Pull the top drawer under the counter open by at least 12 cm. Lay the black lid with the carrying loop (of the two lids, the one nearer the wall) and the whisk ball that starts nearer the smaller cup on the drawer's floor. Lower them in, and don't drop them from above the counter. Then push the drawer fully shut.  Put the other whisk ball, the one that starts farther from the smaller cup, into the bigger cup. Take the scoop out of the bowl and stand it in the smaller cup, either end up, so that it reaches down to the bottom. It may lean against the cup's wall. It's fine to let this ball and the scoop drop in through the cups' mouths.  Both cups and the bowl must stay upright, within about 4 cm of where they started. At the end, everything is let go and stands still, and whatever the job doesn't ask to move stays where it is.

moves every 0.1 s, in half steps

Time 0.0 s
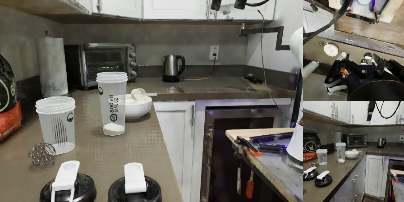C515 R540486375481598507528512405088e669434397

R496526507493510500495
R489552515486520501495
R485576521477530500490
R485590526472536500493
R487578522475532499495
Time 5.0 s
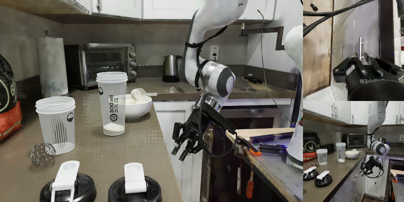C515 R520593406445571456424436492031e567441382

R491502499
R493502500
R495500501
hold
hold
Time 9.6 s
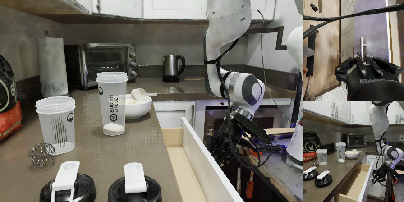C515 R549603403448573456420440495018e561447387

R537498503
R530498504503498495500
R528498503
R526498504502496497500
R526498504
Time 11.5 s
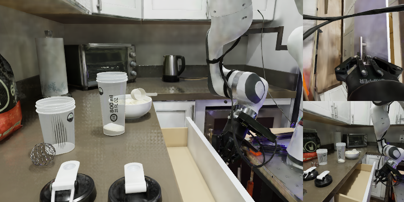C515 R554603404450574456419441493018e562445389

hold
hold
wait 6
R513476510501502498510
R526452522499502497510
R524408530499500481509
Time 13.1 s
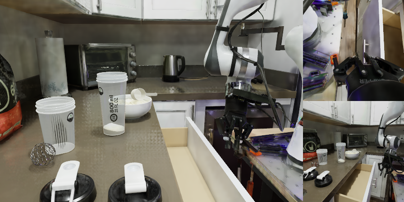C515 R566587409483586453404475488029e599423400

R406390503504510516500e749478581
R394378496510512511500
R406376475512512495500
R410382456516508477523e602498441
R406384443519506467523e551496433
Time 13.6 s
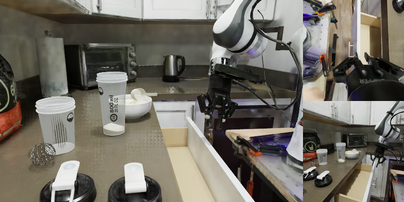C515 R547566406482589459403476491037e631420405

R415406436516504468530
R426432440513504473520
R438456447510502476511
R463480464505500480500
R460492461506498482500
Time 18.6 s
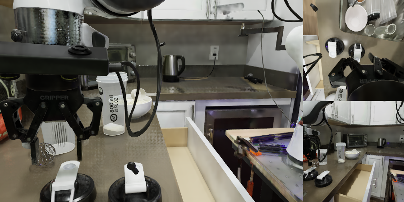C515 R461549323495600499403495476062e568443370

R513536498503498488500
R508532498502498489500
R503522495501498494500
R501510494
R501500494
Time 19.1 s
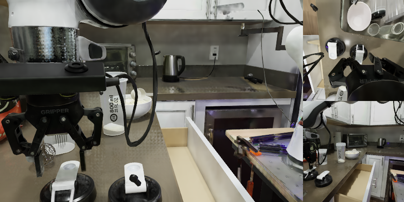C515 R462554323500600501403500475062e566446368

R502494497
R502492501
R503494502
R505498503
R505498503
R505498503
R505498503
R505498503
R505498503
R505510503498504499500
R505522503498506499500
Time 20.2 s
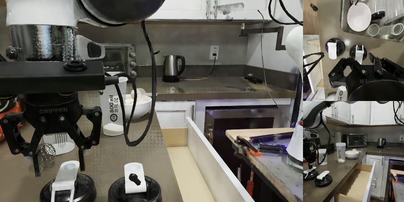C515 R462554323500600501403501475062e565446368

R504522500498506499500
R502526497497510501500
R497528494496512502500
R493530491496514502500
R492530490496514502500
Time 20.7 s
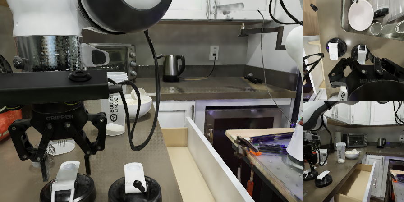C515 R464557324502600501403502477062e565447369

R490526489498512503500
R488526488498510503500
R488528488497508505500
R486528487497506505500
R488524488497506505500
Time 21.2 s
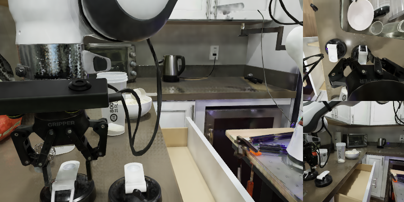C515 R464560324502600501402502479062e565447368

R487520490498506503500
R487516490498506503500
R485514489498506503500
R485512489498506503500
R485512489498506503500
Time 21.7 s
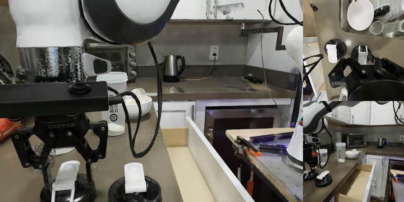C515 R464560324502600501402502480062e565447368

R487512490498504503500
R489508491
R492504493
R493500496
R497498498
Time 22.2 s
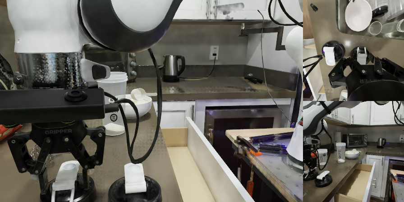C515 R463562323500600500402500482062e564449367

hold
hold
hold
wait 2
R502500501500500500460
R502500501500500500460
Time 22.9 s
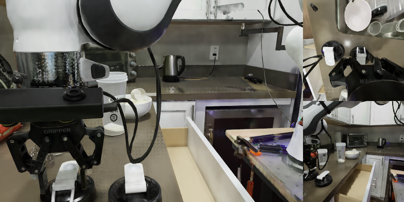C515 R462562323500600500402500482054e564449367

R502500501500500500460
R502500501500500500460
R502500501500500500460
R502500501500500500460
R502500501500500500460
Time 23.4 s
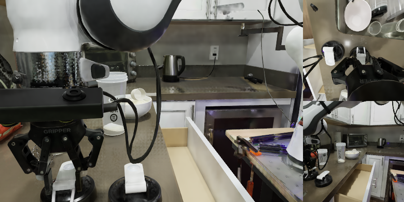C515 R462562323500600500402500482044e564448367

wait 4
R502472501
R502446501
R502404501
R503366502
R507386504
R510420503
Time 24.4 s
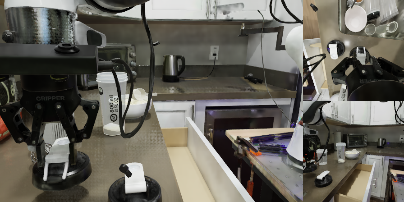C515 R461547322499600499402498482044e567445369

R511462504
R511488504
R510498503
R505496503
R503496502
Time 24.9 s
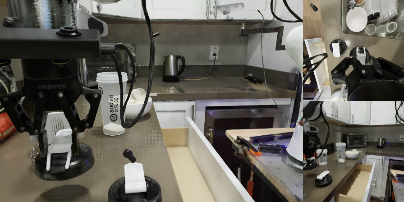C515 R463545323500600500402500482044e568443369

R502496501
R500494500
R500494500
R498494499
R500494500
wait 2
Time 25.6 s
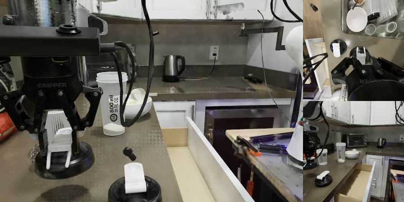C515 R463544323500600500402500482044e569443369

hold
hold
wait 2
R524498514498490499490
R550496529498478499490
R574494543500470500490
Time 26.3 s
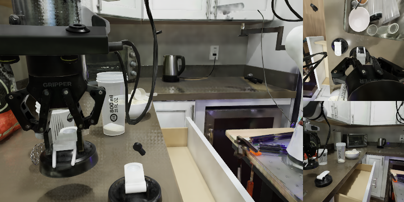C515 R465544325501600500403501476044e570441370

R589494554499466502490
R592494556498466503490
R596498558498464503490
R598502558498464503490
R598504555497464505490
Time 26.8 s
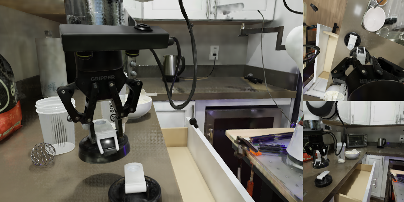C515 R480543334503600501410503456044e581432376

R597506552497464505490
R598506550497462505490
R596506549496462507490
R596504549496462507490
R596504549496464507490
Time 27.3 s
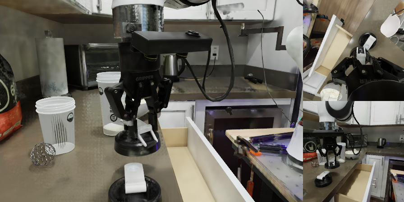C515 R497545344504600500423503436044e594424382

R593504550498464508490
R592502549498464508490
R592502549498462508490
R591502551498462508490
R591502551498462508490
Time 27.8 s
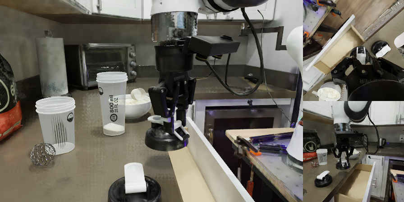C515 R513546353504600500439503420044e608420387

R590502553498462508490
R587502553498464508490
R584506554498462508490
R584510554497460510490
R572510547498464511490
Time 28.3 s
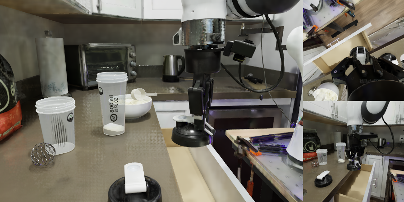C515 R529548362505600500459502409044e621419393

R557534538498472511490
R540556530501480510490
R527564525501486510490
R510578518502490508490
R496588511503492506490
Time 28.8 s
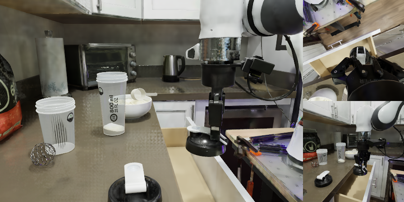C515 R538557366503600498468499405044e624419395

R486600508503494506490
R484582504504496505490
R485586503503496502490
R481590501
R479598500502496504490
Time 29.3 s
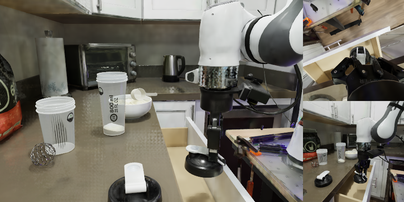C515 R538572367502600499469500405044e610420389

R480580498
R482584494
R479588492
R478594490
R481582489
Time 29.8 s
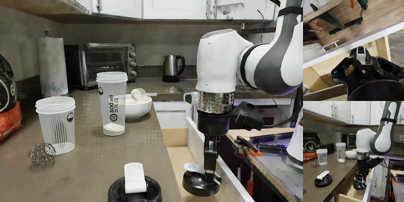C515 R537586368502600500469501405044e594424384

R482578487
R481568484
R482560483
R484552484
R486544485
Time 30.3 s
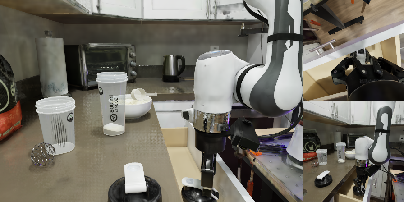C515 R536597368502600501469502405044e581431379

R488538486497496505490
R489532487495498504490
R489528487495498504490
R489526487
R489526487
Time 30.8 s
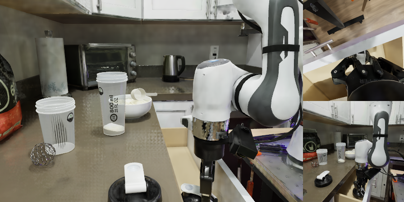C515 R536601368502600501469502405044e576434378

R490522485
R490518485498496503520
R490512485498496503520
R490508485497496505520
R493506484497498505513
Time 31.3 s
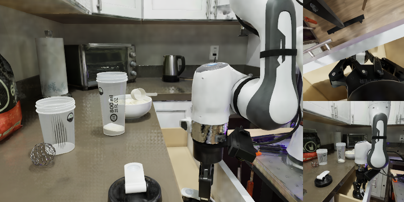C515 R535603368502600501469502405062e574436377

R495506485
R498508487
R501506491
R500504496
hold
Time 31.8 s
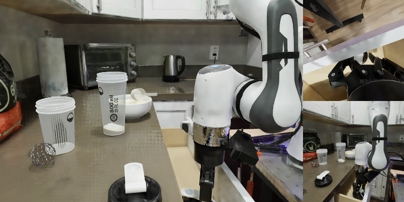C515 R535604366500600500470500405064e573437377

hold
hold
hold
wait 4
R500468500
R500438500
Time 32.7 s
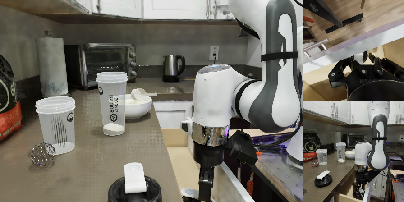C515 R534603366500600500470500405064e575436378

R500390500
R505350503
R513322505
R520356505
R526356506
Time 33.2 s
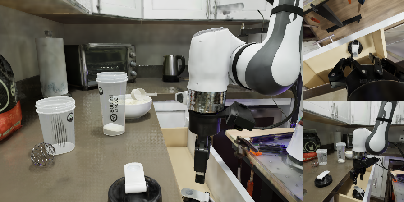C515 R530582365500600499470499405064e594424384

R512362507503504499500
R491358504504508500500
R461386500507514504500
R437418498509520508500
R422452498511526509500
